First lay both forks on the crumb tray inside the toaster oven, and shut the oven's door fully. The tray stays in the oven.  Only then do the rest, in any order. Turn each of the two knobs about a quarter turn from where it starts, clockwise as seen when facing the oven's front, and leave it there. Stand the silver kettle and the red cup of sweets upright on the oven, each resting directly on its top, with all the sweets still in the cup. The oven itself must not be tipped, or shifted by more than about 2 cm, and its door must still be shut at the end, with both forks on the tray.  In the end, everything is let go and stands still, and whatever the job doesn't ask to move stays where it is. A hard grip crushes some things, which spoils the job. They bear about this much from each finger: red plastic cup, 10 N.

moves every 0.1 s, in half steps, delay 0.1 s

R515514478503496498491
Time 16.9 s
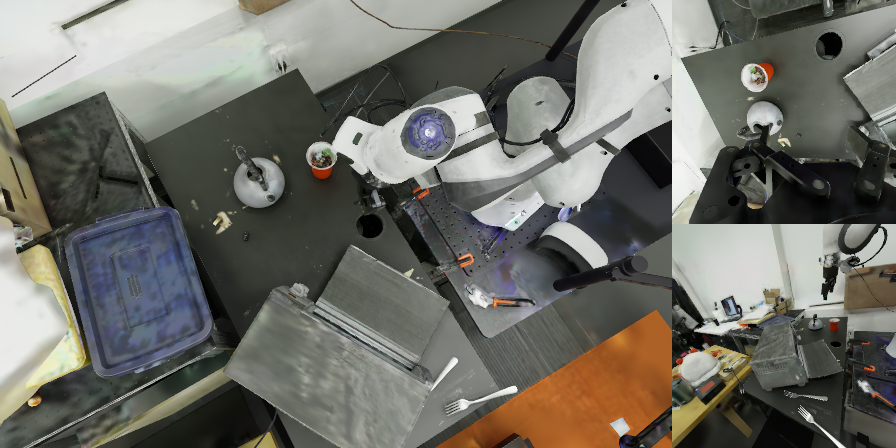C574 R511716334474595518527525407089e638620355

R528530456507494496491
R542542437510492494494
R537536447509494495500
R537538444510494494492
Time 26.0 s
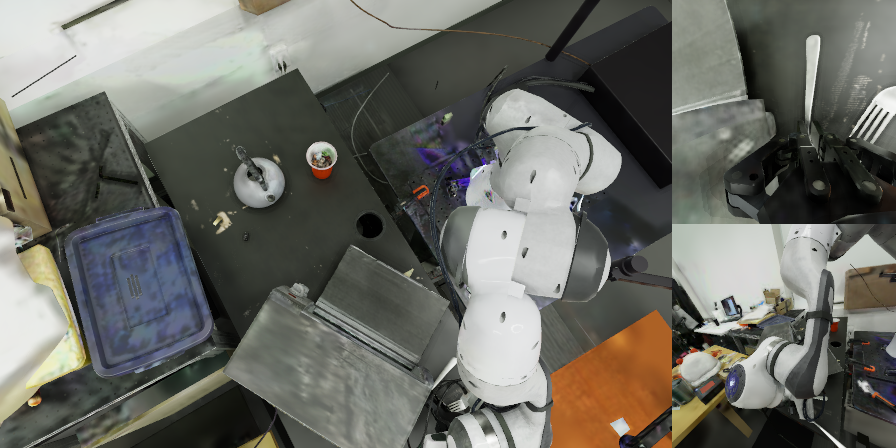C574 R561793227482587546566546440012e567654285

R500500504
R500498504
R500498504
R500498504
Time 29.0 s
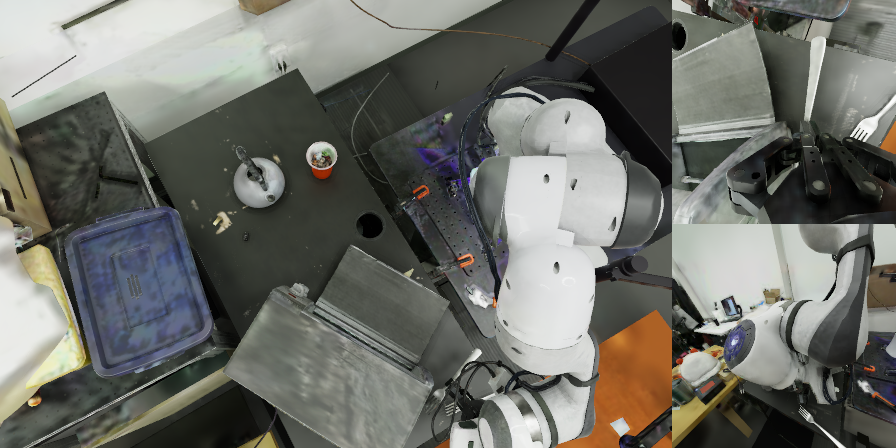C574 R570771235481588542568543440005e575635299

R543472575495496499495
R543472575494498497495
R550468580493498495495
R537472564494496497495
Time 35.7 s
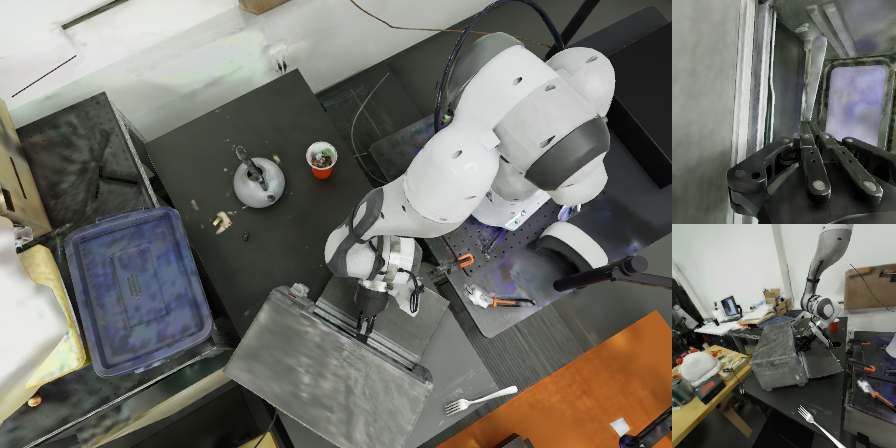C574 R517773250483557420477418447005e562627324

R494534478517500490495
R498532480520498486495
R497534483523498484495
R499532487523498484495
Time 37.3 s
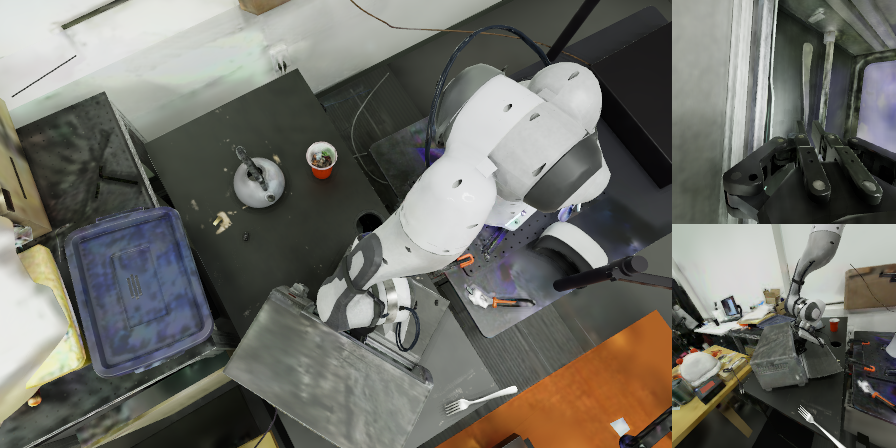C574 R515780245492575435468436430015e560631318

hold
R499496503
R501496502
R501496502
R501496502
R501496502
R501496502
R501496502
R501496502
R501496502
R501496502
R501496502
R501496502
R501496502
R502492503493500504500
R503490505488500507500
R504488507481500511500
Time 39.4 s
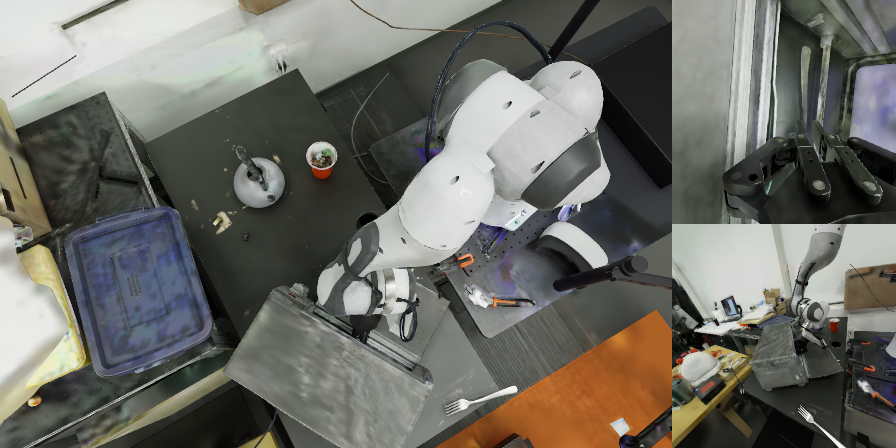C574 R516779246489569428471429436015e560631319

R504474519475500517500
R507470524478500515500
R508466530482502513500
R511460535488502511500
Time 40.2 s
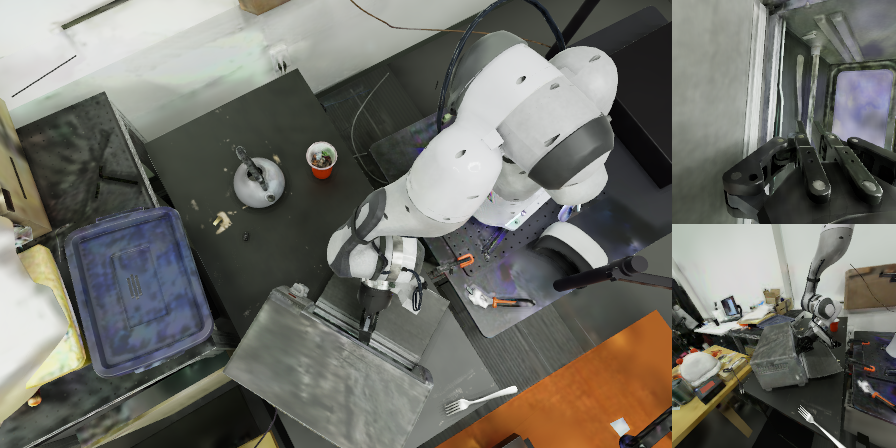C574 R521773254485560421476420444015e565626325

R576456553514484488500
R569462541515484487500
R576464528519480485510
R586466522521476481510
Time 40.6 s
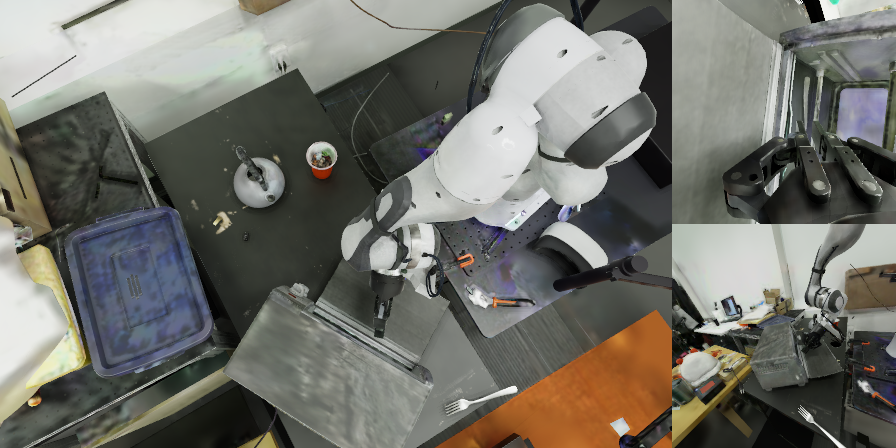C574 R530768261494565424476425438016e574620329

R581472516521478484508
R585476507522476485500
R592482500524474486500
R586486497523476487500
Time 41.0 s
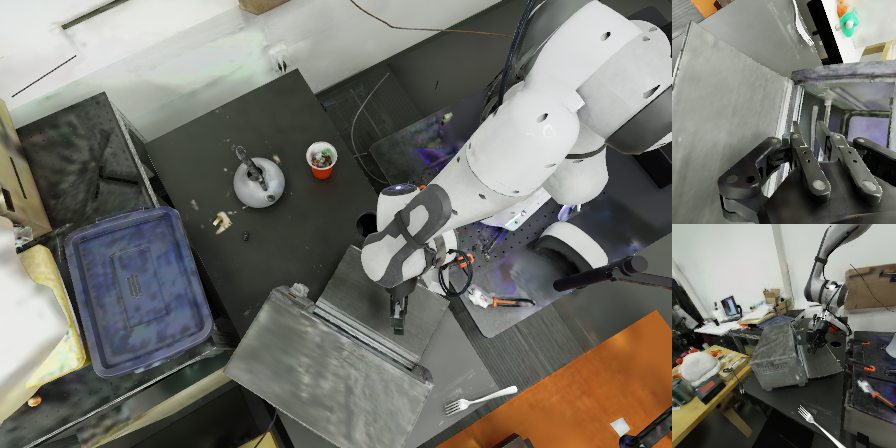C574 R542765263510572431479434428025e583616332

R585494484523476492500
R583502471525478495500
R587510462526476497500
R584518450525476500500
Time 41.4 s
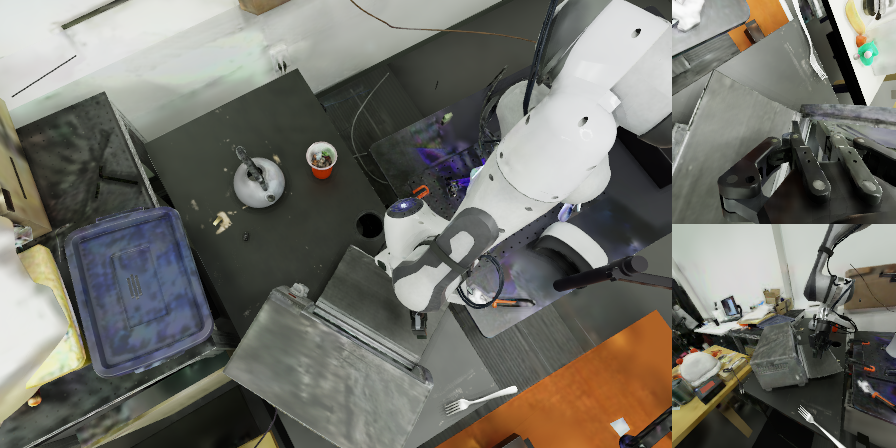C574 R555765261522579442486444418025e589615332

R579522441522478502500
R570526433521478504500
R550526442515484503500
R547534437515486503500
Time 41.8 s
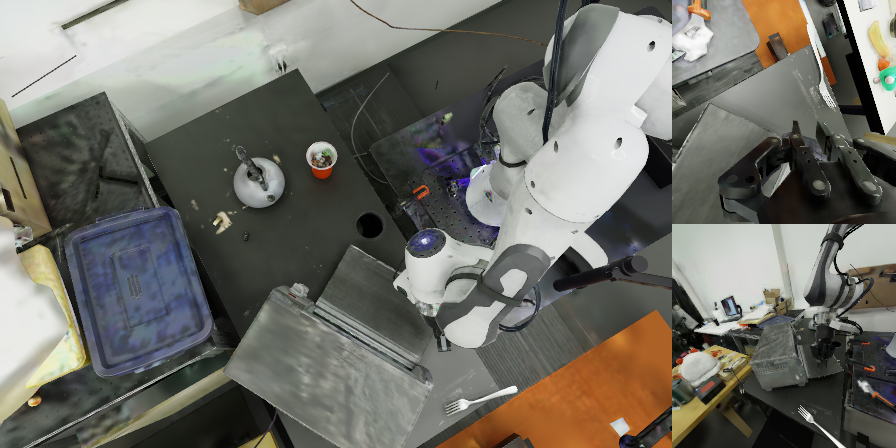C574 R567766254526585455497454411025e592615328

R546540430515486503500
R552546422518484504500
R546542430514486501500
R551544427514486501500
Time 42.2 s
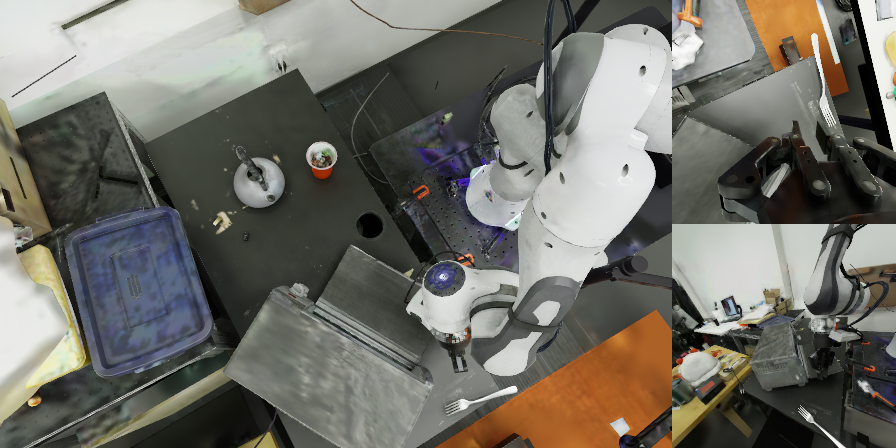C574 R574769247526590464506461408025e590617323

R552546426515486503500
R555546423516486504500
R549542433513488502500
R543542439512490500500
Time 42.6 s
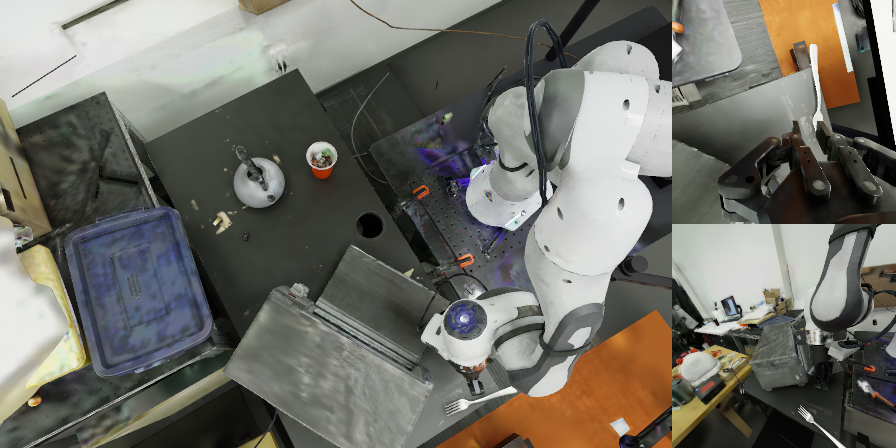C574 R582772238526593473515469406025e588620315

R533540449512492500500
R524538454512492500500
R522536458510494501500
R521532465509494500500
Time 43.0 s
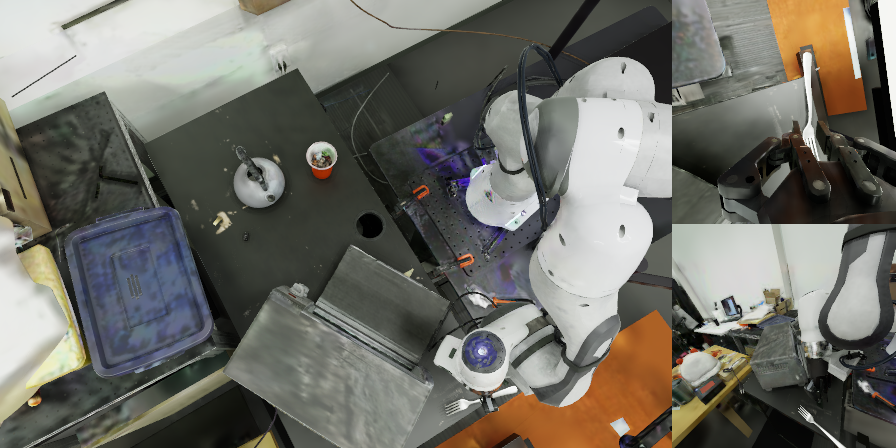C574 R587775231525595479521474406025e587623310

R519530469508496498500
R516528475506496499500
R515526478508496498500
R513526479508496498500
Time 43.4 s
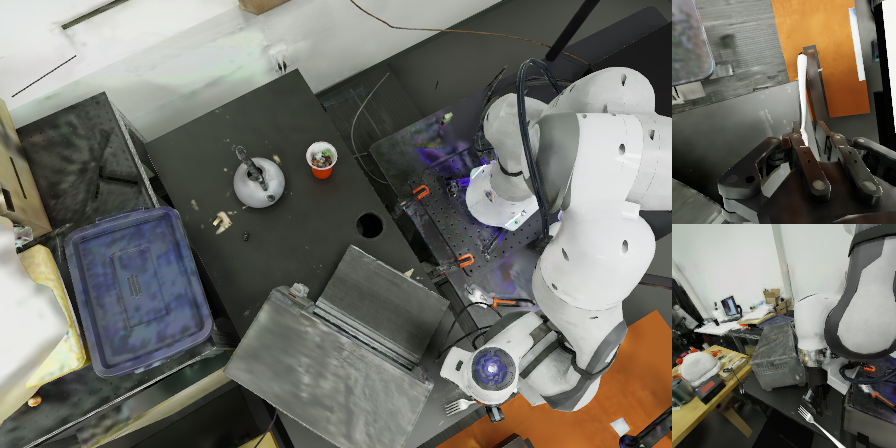C574 R589777228524595482524476406025e588625306

R516526479508496498500
R513524483507496496500
R512522489506498494500
R508520493506498494500
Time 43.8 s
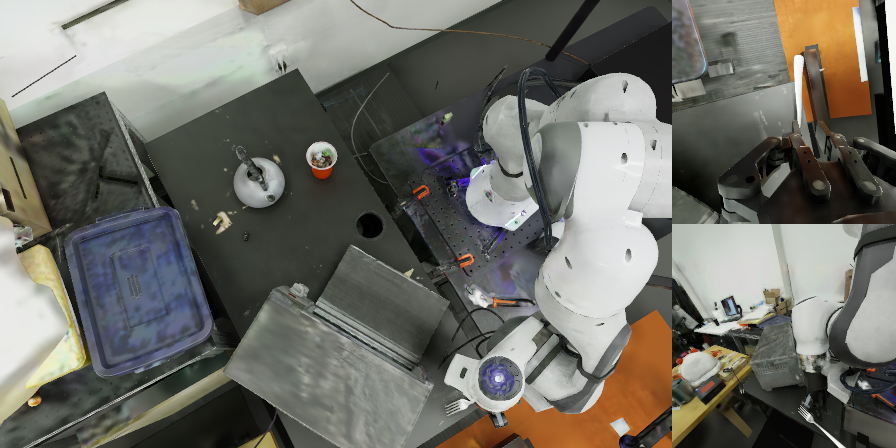C574 R591778226523596483525478406025e589626304

R504518495506500494500
R505518497506500494500
R507518496506498494500
R505516497504498495500
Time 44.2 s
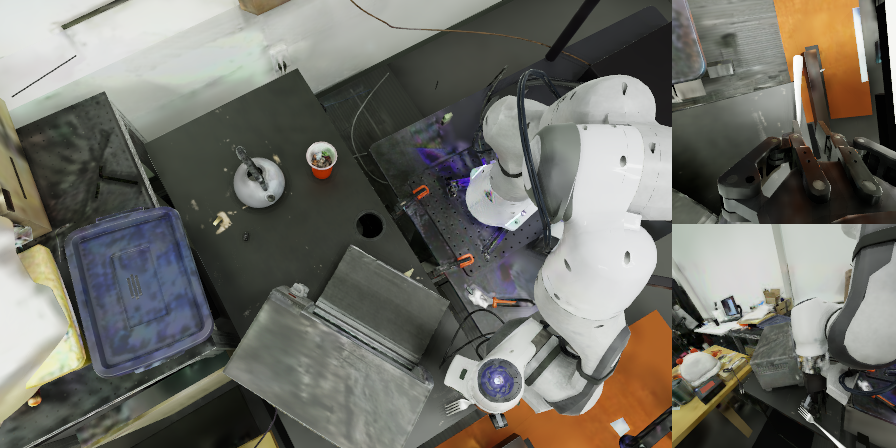C574 R591778225524596484525478406025e589626303

R504512495
R503508498
R502502499
hold
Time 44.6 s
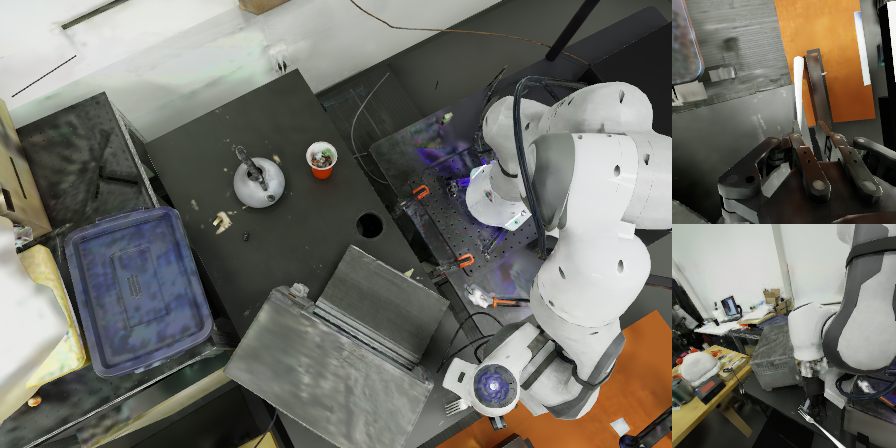C574 R592781225526596486525479405025e588628301

R499496503
R499496503
R499496503
R499496503
R499496503
R499496503
R499496503
R499496503
R504516502
R507534501
R509542500
R511552496500498500500
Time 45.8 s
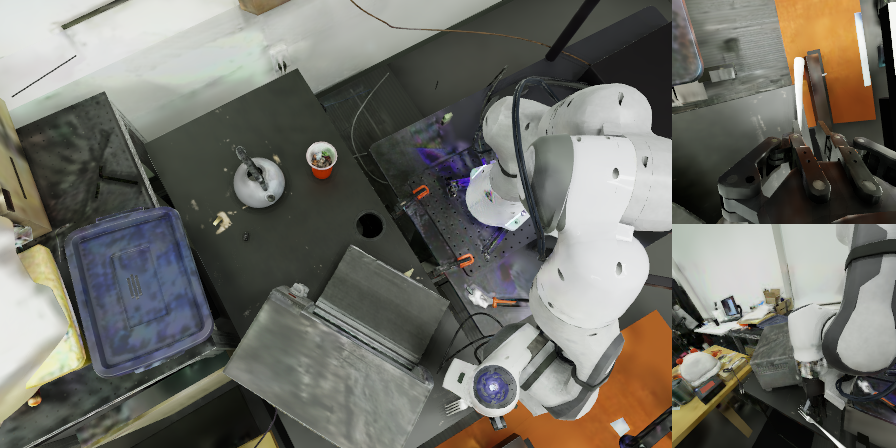C574 R592782225526596486526480405025e587628300

R510552490
R509550483
R508544482
R505538481
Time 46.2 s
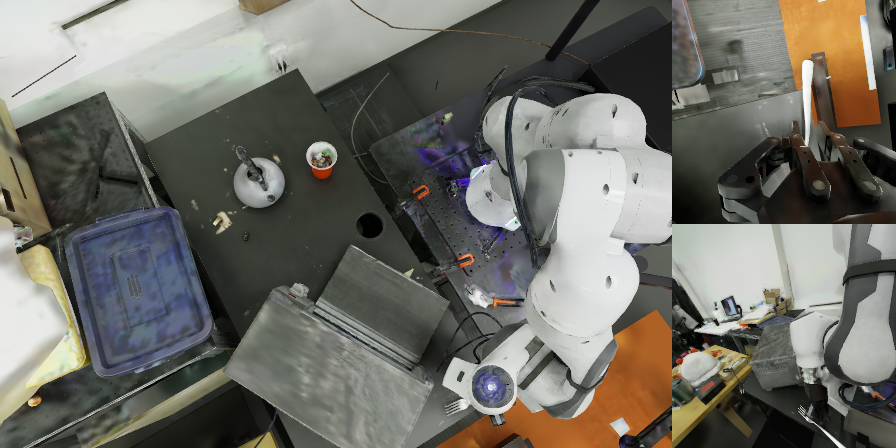C574 R593787226527596488527481406025e586631297

R505534481
R504530482
R504528482495502503490
R504526484495502503490
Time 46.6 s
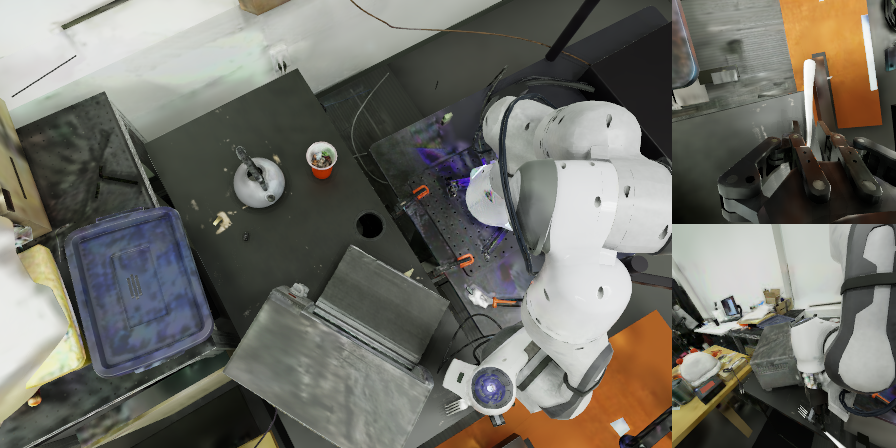C574 R594790226527596488527481406024e585633295

R504524484497502502492
R504524484
R503522485
R501520486
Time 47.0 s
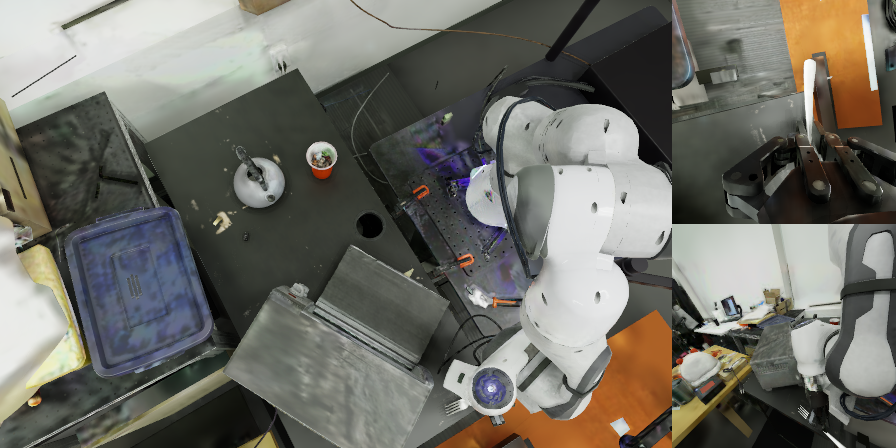C574 R595791225526596488527481406015e585634294

R499518487
R499516487
R499514487
R501514490
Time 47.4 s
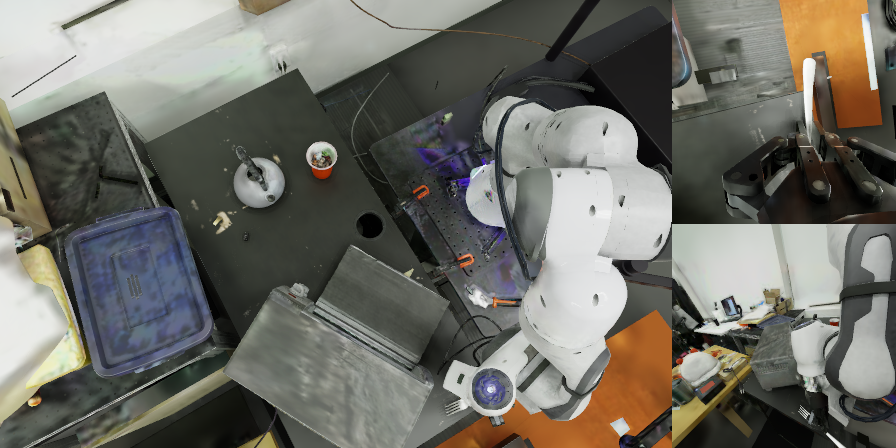C574 R595792225526596488527481406014e585635293

R503510494
R502506496
hold
hold
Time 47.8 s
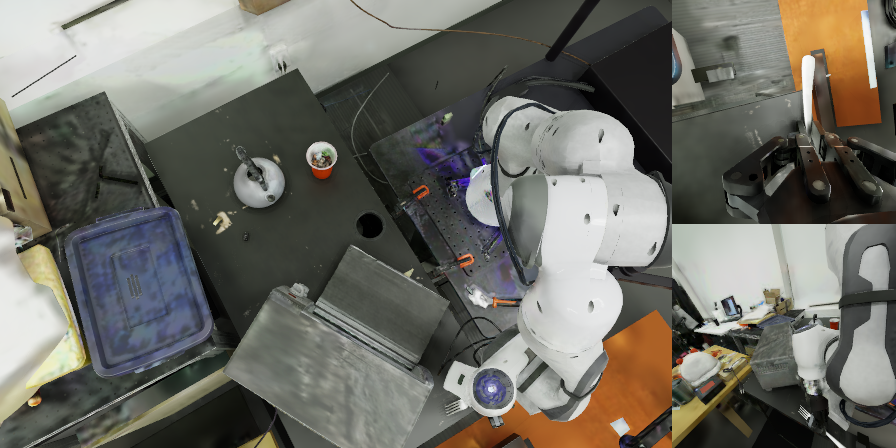C574 R595794224525596487527480406014e584637292

R500496500
R500496500
R499496503
R499496503
R499496503
R499496503
R499496503
R499496503
R499496503500500500486
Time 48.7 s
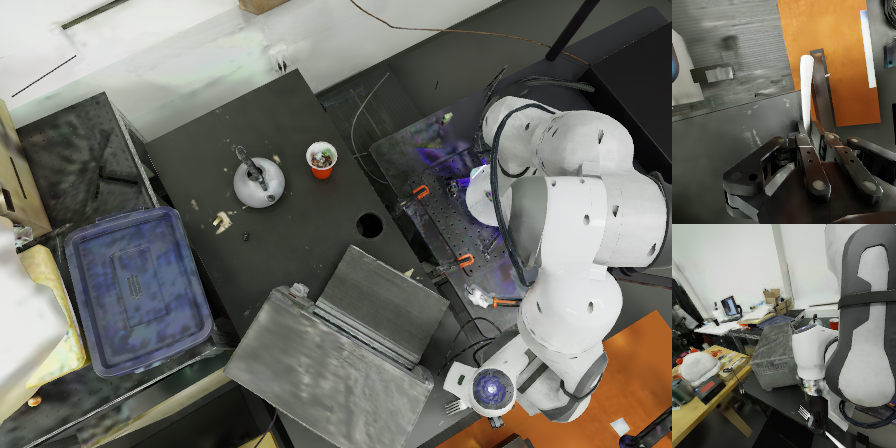C574 R595794223525596487526480406014e584637291

R499496503500500500486
R499496503500500500489
R499496503500500500493
R499496503500500500493
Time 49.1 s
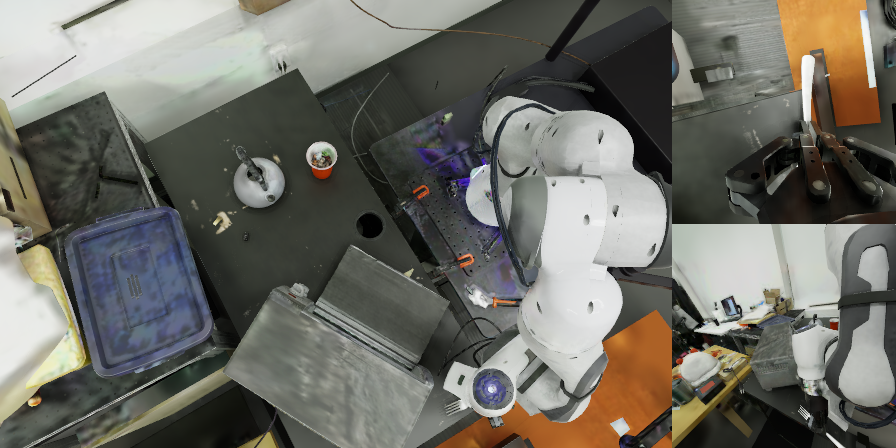C574 R595794223525596487526480406007e584637292

R499498503500500500493
R500498504
R500500504
R500500504
hold
R501476502
R501452502
R501420502
R505396504
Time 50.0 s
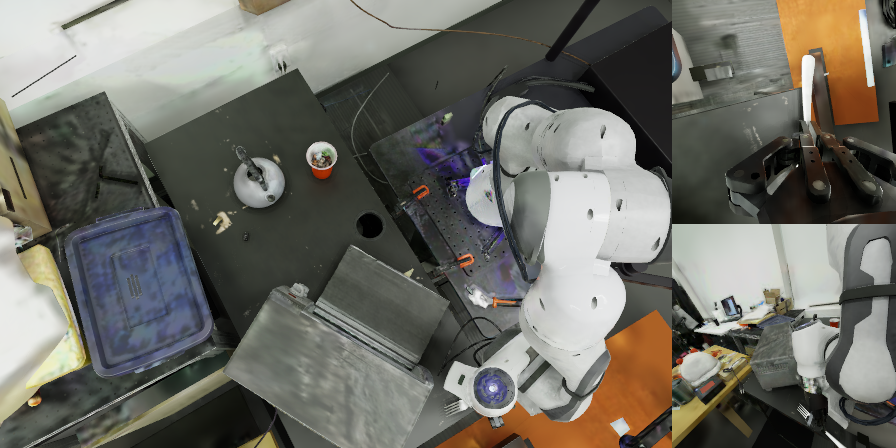C574 R594791223525596486527479406007e585635294

R516402532505504493493
R525418560508506486493
R529442575511508482493
R530466589511510480493
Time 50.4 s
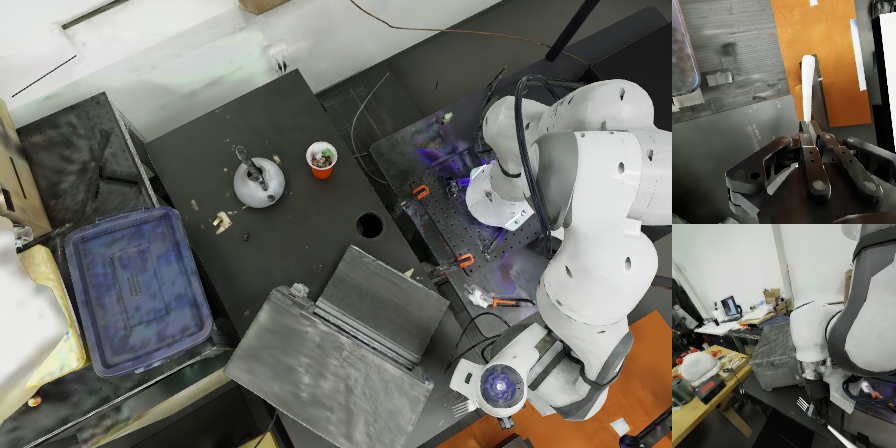C574 R596778226529595486525478406007e589626303

R531482595509510476493
R531490595509510476493
R501486587500514479493
R470478577493520483493
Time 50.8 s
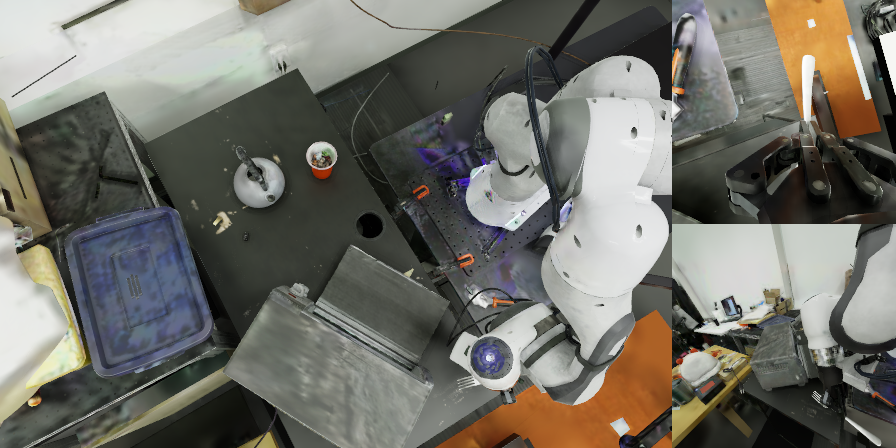C574 R600776239538592488517480403007e590622311

R452472564488520486493
R432468546484520493493
R424464527480520497493
R418464514478520501493
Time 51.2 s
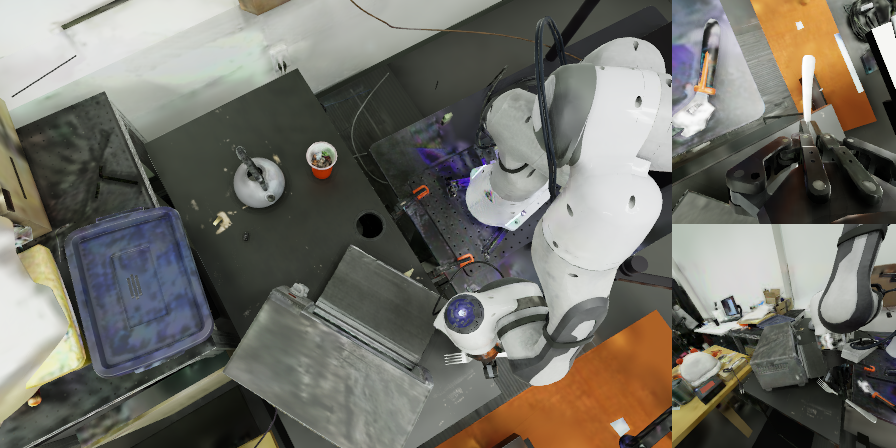C574 R592774249540589478505474404007e590619318

R416464506478520501493
R411464502476518502493
R412466499476518502493
R409468499477518504493
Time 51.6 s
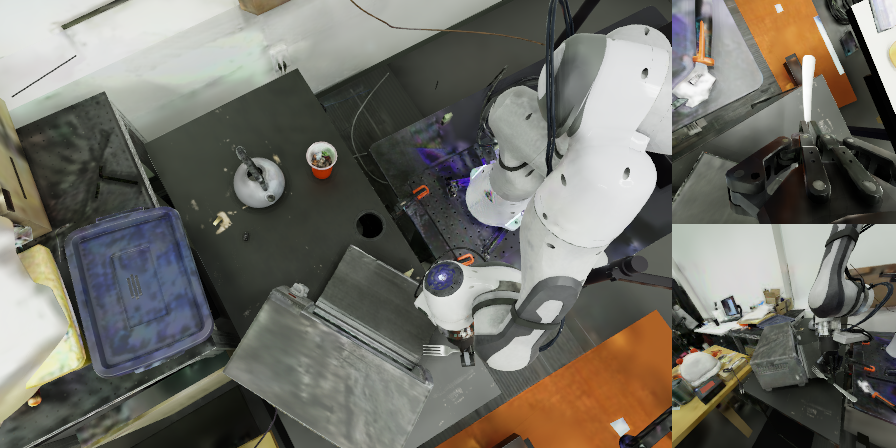C574 R579770252534587465496464407007e591617324

R408470500477520504493
R408472500475518505493
R407476502475520505493
R403478504476520507493
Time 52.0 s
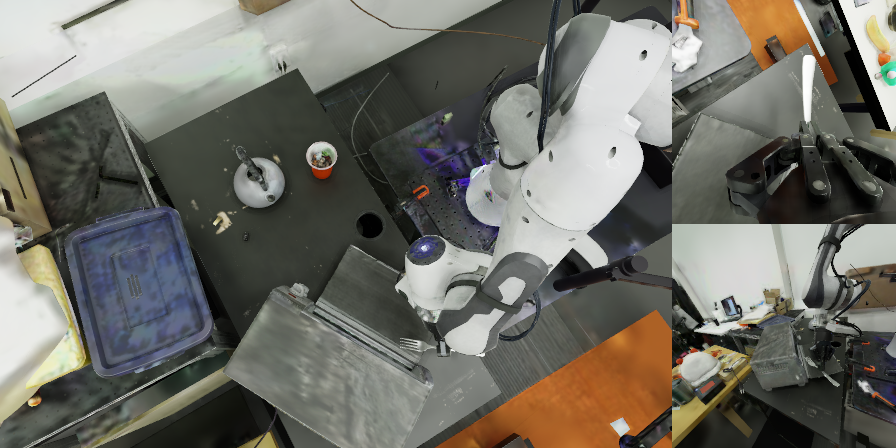C574 R565767253526584453488454412007e590616327

R403482504476520507493
R400486506477520508493
R398492507477522508493
R397496508478522510493
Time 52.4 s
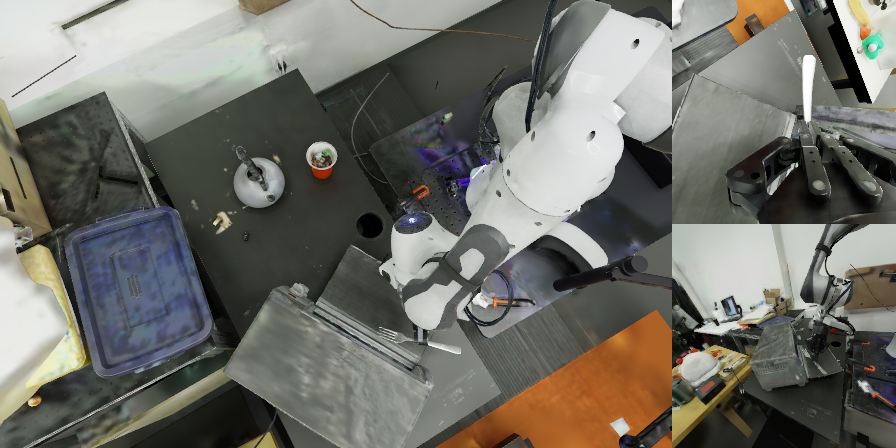C574 R552765257516580442482445419007e588616330

R396504511478522510493
R396514515481522511493
R401522517483522510493
R423524510488516507493
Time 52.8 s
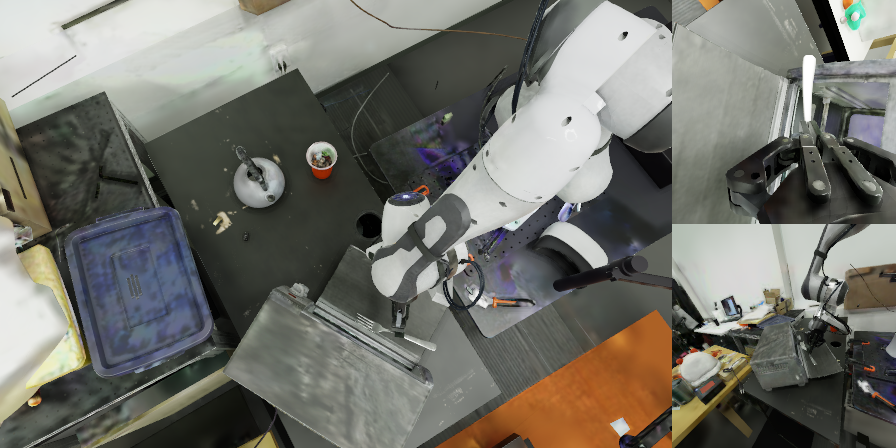C574 R539764261503575433477436427007e585616331

R431526507490512506493
R437524503491510505493
R441522501491510505493
R445520501491510505493
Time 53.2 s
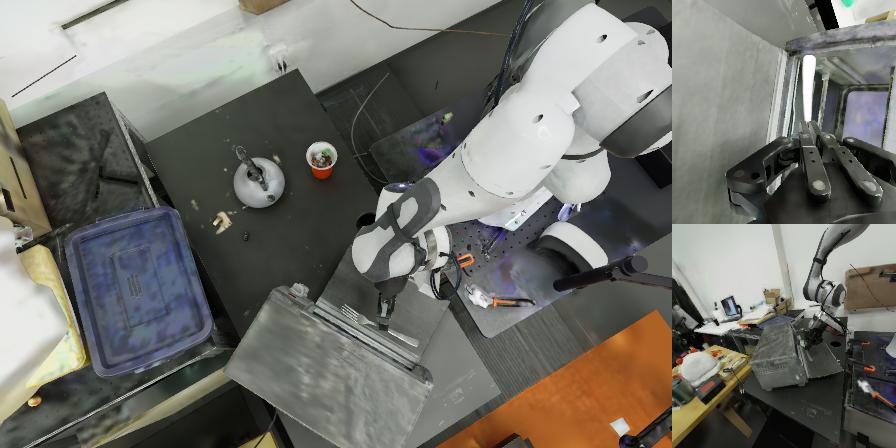C574 R530765264495571430475431432007e581617331

R452520500493508504493
R456520500495506503493
R461518499494506501493
R461518499494506501493
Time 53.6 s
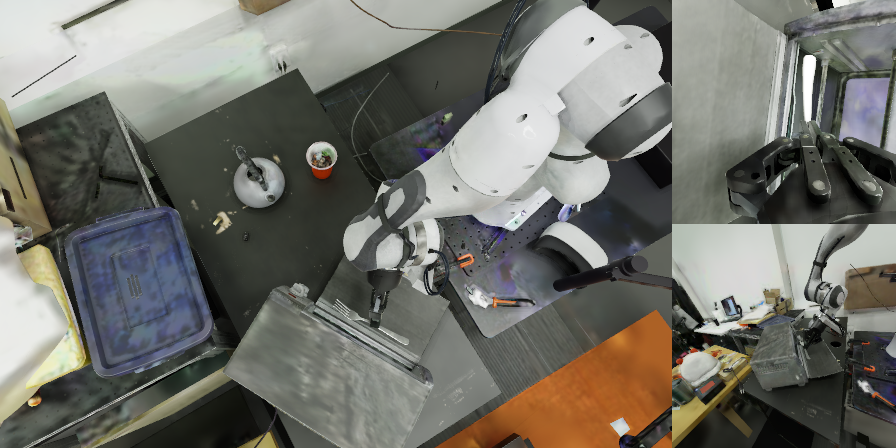C574 R526766266490569429474429435007e578618331

R461518499494506501493
R463518500497506502493
R469516497
R474516494
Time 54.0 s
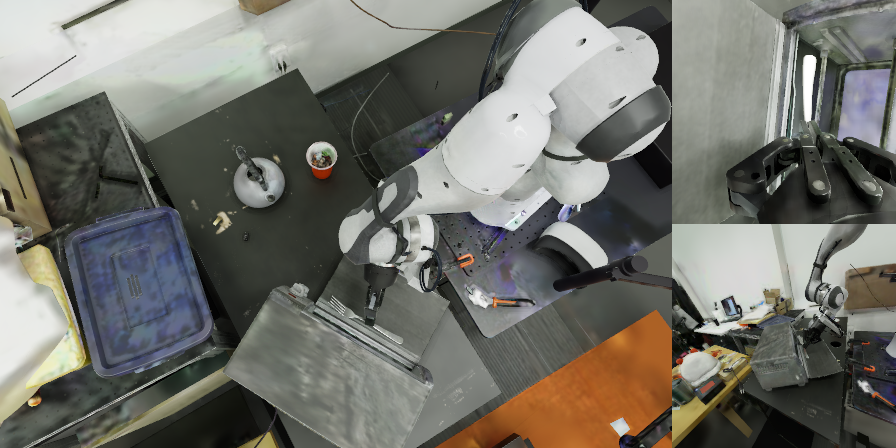C574 R523767267487568428473428436007e576619331

R478514494
R480514493
R480514493
R480514493
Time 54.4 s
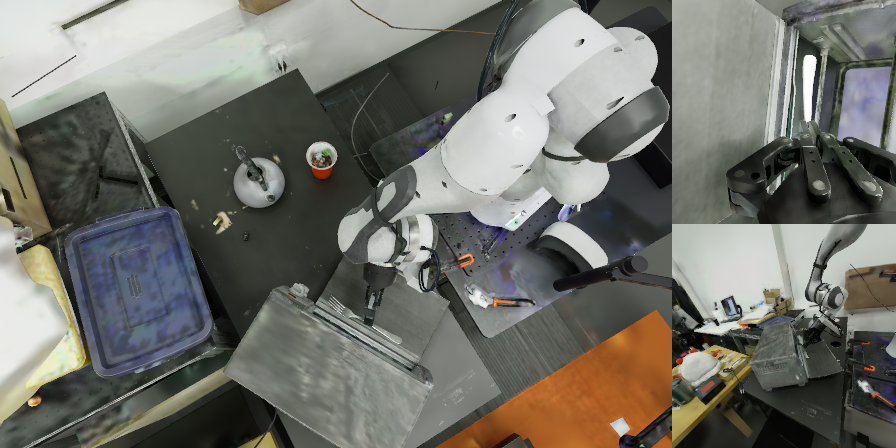C574 R523767267487568428473427437007e576619331

R483514494
R490512494
R495508496
hold
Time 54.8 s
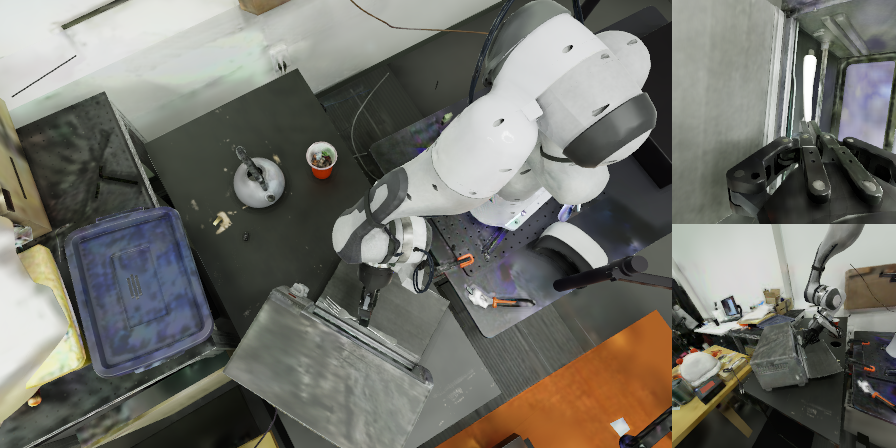C574 R520769266487567427473427437007e573620330

R503498498
R504494500
R504494500
R504494500
R504494500
R504494500
R504494500
R504494502
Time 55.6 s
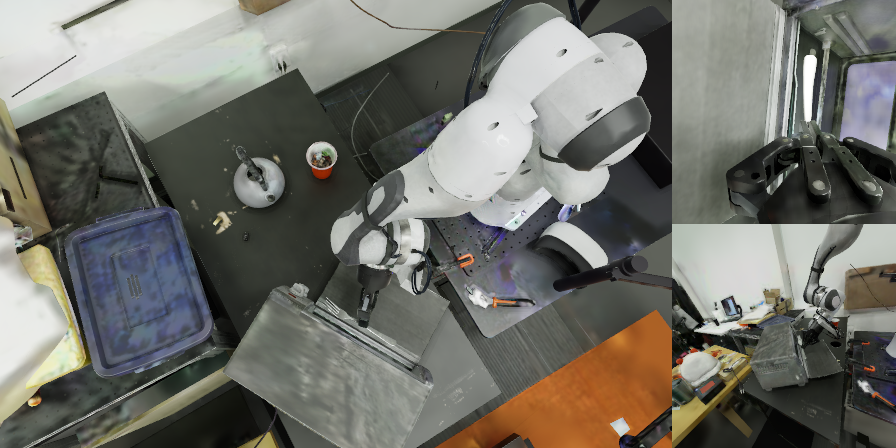C574 R520769266487567427473427437007e572621329

R502494503
R502494503
R505496504
R505498504
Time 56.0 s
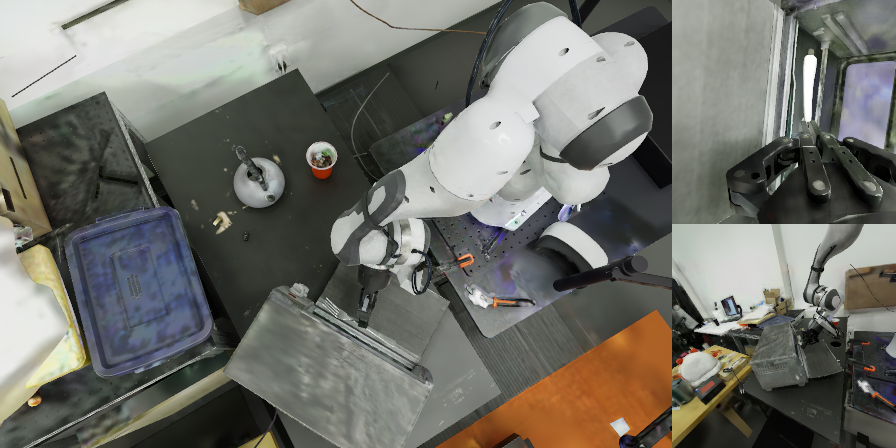C574 R520769266487567427473427437007e572621329

R505500504
hold
hold
hold
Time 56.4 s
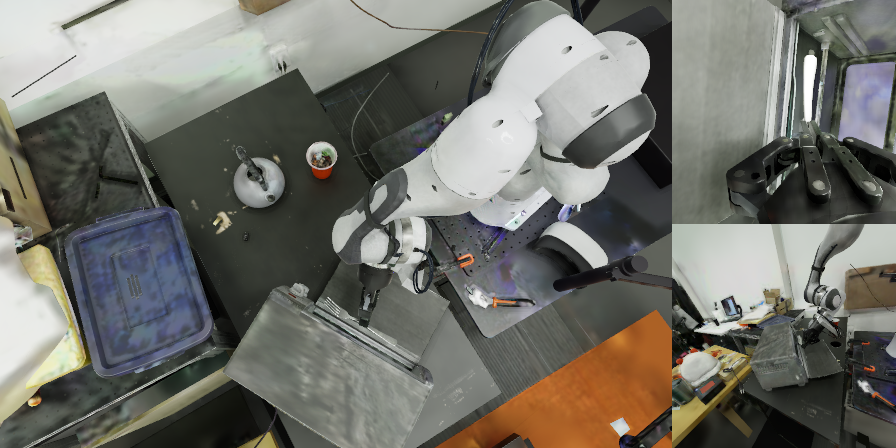C574 R520769266487567427473427437007e573620329

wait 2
R489508481497500499493
R479516463494500501493
R469522449
R462532441
R460544442502500499493
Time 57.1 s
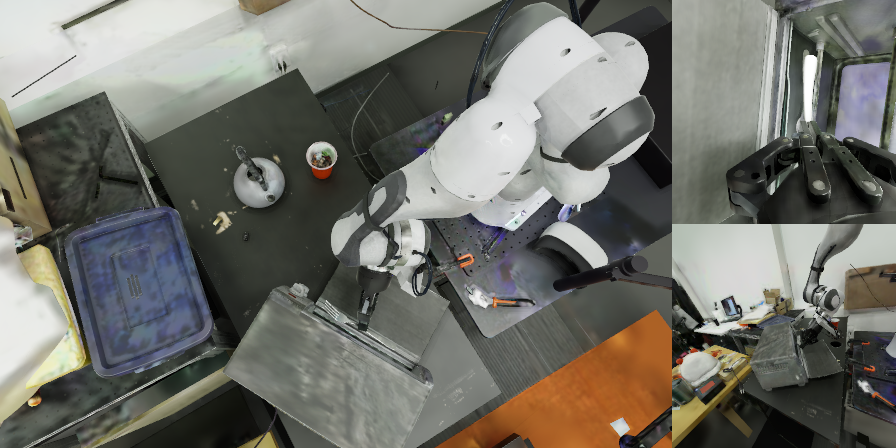C574 R519768263487566426473426439007e572621328

R462552446505500497493
R470548460507500496493
R473550469512502493493
R478550473516504491493
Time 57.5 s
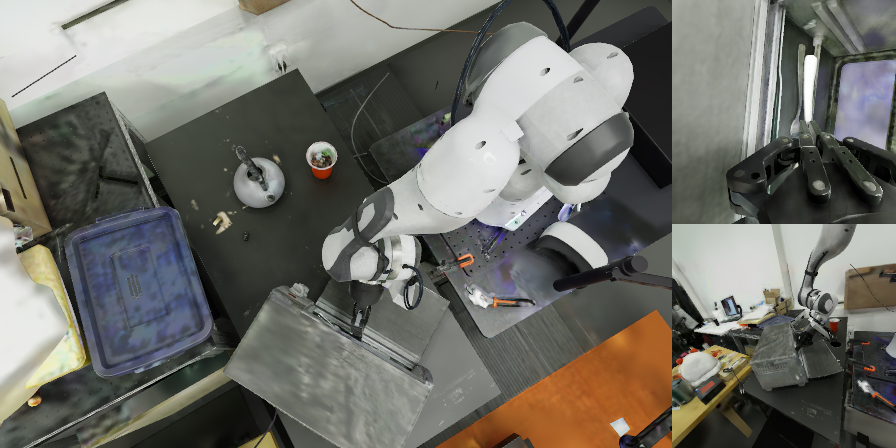C574 R516771257488566426474426438007e568624325

R482546476517502490493
R485540478514502492493
R486538480516500491493
R486538483519500489493
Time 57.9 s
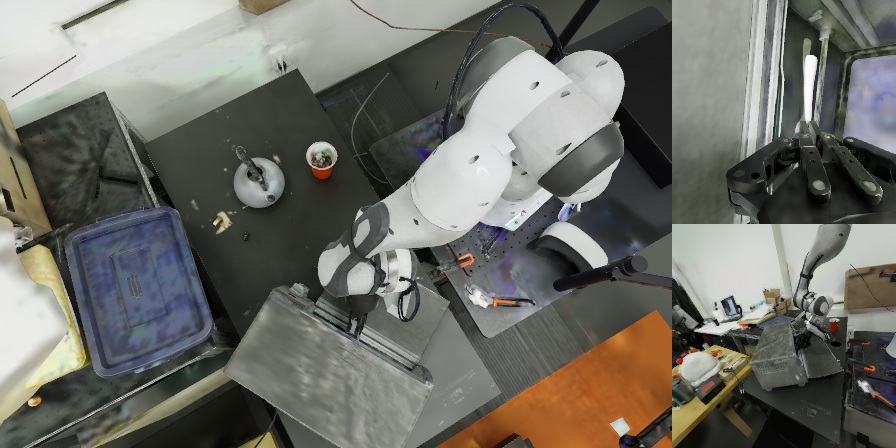C574 R514774255489570429471430435007e565626322

R487536485521500488493
R486534480523502487493
R486534480524502486493
R487532482521502488493
